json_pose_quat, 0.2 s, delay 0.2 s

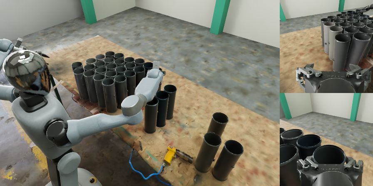R 825 -107 258, 71 52 -47, 59 -81 0, 87. L 305 568 302, 72 -40 -56, -49 -87 -1, 103. Camera -146 -866 1080, 55 53 -64, 69 -72 0
{"right": {"position": [0.825, -0.107, 0.258], "rotation": [0.157, -0.816, -0.267, -0.488], "gripper": 0.087}, "left": {"position": [0.305, 0.568, 0.302], "rotation": [0.116, 0.854, -0.228, 0.453], "gripper": 0.103}}

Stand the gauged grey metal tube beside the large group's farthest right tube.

{"right": {"position": [0.827, -0.101, 0.257], "rotation": [0.158, -0.815, -0.267, -0.490], "gripper": 0.046}}
